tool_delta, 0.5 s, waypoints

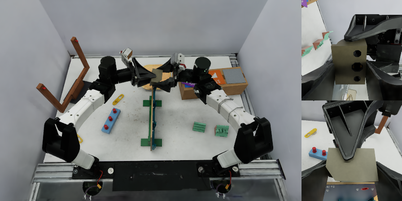R 12 634 492, -99 -1 13, 13 -16 98, 64. L -9 639 496, 94 11 33, 18 -96 -20, 45. Camera 959, -2 86 51, 100 2 0

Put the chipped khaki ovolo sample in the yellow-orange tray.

R503496500500501499521 L500500500500500499455
